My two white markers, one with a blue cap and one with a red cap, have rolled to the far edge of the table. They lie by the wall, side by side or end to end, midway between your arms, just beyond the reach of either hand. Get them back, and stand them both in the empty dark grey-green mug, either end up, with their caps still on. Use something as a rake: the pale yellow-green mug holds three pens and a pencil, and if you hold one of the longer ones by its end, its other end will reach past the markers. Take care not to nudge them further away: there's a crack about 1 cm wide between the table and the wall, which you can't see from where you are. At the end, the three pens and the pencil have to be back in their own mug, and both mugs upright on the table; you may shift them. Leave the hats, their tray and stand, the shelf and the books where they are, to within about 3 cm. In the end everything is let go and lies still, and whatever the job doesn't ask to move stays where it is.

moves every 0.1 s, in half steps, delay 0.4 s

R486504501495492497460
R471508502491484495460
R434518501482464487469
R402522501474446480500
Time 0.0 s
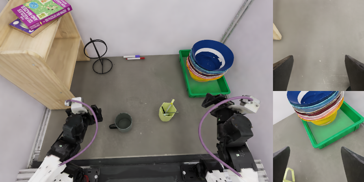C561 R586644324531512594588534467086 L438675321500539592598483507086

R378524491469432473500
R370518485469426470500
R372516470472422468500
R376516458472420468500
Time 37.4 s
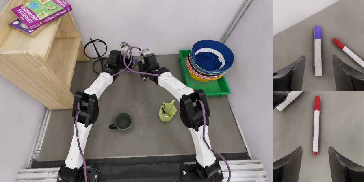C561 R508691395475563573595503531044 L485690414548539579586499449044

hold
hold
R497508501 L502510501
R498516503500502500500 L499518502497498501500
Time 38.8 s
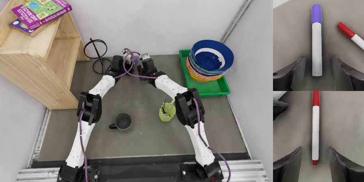C561 R507704397476564573596503528044 L485706414546547575586497449044

R507526492 L498500508
R508528491 L498500508
R508526491 L498500508
R508526491 L496500507
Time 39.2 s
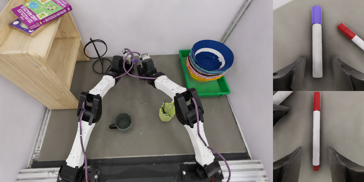C561 R506704399476561575596503528044 L485706414547546575586497449044

R506526490495502497500 L496500507
R505522491 L498500503
R503514495
R502504497
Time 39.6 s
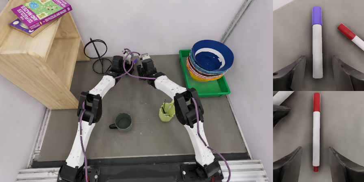C561 R506704399476561575596504528044 L485706414547546576586497449044

R502506497
R502504497498500499460 L499500502500498500460
R502504497498500499460 L499500502500498500460
R500504496498498499469 L501500498498500499469
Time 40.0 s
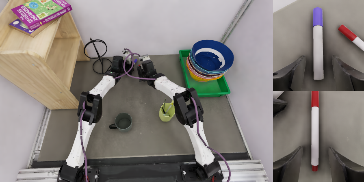C561 R507706398477562575596503527044 L485706415546545576586498449044

R500504496498498499490 L501500498498500499487
R500504496498498499490 L501500498498500499487
R500504496498498499490 L501500498498500499487
R500504496
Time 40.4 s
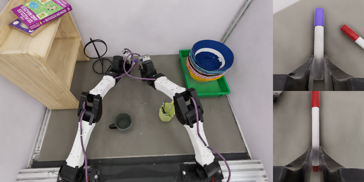C561 R507706398477562575596503527010 L485706415545545577586499450014

R500504496
R501496491 L500490493
R503488488 L496480491
R505470480 L490456478
